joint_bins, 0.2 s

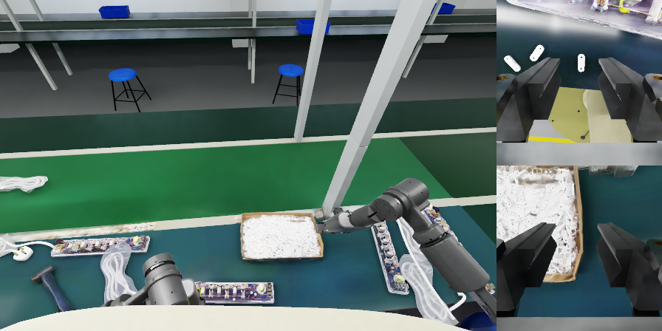R joints -64 66 60 -98 26 87 31, 552 -276 118, 38 8 -92, 3 -100 -7, 36. L joints -87 -97 152 -106 6 110 -72, 307 171 48, 0 0 -100, 22 -98 0, 34. Torso joints 235. Base. Camera 117 -1 852, 71 0 -70, 1 -100 1

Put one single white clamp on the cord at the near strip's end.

128 128 128 128 128 128 128 124 129 129 128 135 128 118 130 64 128 128 128 128
